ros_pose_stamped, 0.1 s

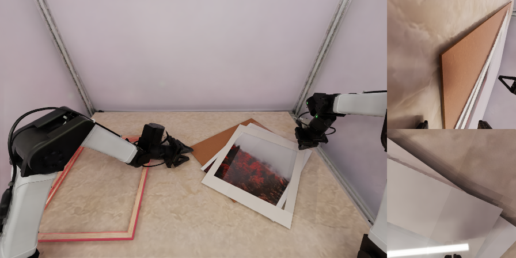R 436 -445 40, 18 -1 -98, -10 -99 -1, 0. L 409 27 29, 37 -79 -49, 28 -40 87, 36. Camera -86 3 579, 77 0 -64, 0 -100 0
right_pose: {position: {x: 0.4358, y: -0.4453, z: 0.0400}, orientation: {x: 0.994, y: -0.052, z: 0.093, w: 0.001}}
right_gripper: {position: 0.0000}
left_pose: {position: {x: 0.4085, y: 0.0273, z: 0.0290}, orientation: {x: 0.833, y: 0.222, z: 0.088, w: 0.499}}
left_gripper: {position: 0.0364}

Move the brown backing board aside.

left_pose: {position: {x: 0.4112, y: 0.0259, z: 0.0332}, orientation: {x: 0.831, y: 0.221, z: 0.093, w: 0.501}}
left_gripper: {position: 0.0368}
